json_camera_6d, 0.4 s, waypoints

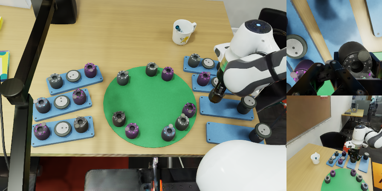R 277 -1 950, -8 54 84, -46 73 -51, 52. Camera 877, 9 -53 -84
{"arm": {"position": [0.277, -0.001, 0.950], "rotation": [0.885, 0.426, -0.189, -0.460, 0.729, -0.508], "gripper": 0.052}}

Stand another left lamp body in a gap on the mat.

{"arm": {"position": [0.229, -0.024, 0.960], "rotation": [0.788, 0.551, -0.276, -0.611, 0.640, -0.467], "gripper": 0.013}}
